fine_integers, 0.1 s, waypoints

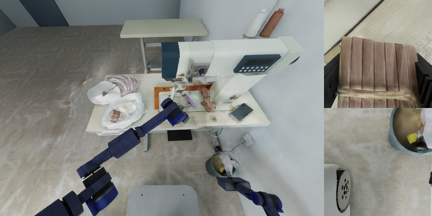R 334 -435 -273, 32 -1 -95, 0 -100 1, 82. L 661 -106 47, 34 -31 -89, -67 -74 0, 45. Camera 297 1 653, 57 0 -82, 0 -100 0
33436,-43472,-27324,30924,50,5080,8200,66095,-10566,4673,27040,-10388,6512,4490

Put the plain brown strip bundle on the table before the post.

33399,-43494,-27367,30905,41,5091,8200,66039,-10544,3795,27082,-10380,6594,4033
